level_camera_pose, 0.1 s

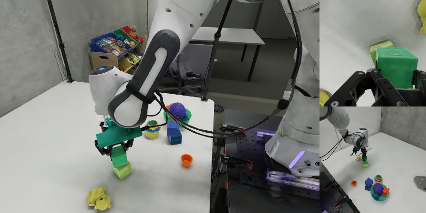R -158 531 477, 1 100 -1, -92 1 -40, 48. Camera 640, 0 54 84, 100 0 0
R461633369501600499408501460048

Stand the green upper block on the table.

R469635363499600500415500448008
